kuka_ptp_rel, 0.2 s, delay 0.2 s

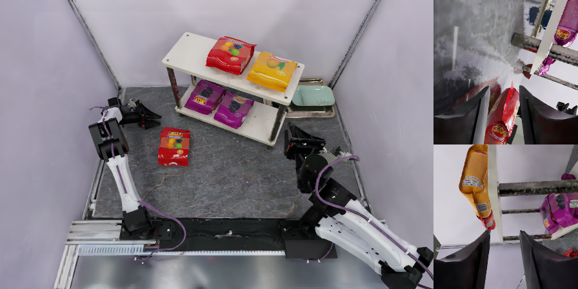R joints 43 32 34 -6 49 94, 255 -209 326, 99 -10 -5, -5 1 -100, 39. L joints 20 151 117 -42 65 -20, 515 325 33, 41 -82 -40, 26 -31 91, 35. Camera -167 11 973, 50 2 -87, 0 -100 -3

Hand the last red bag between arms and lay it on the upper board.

R: GRIP(39.9)
L: PTP_REL {A1 0.07, A2 -3.50, A3 -7.60, A4 8.48, A5 -0.42, A6 -3.63}
L: GRIP(33.5)
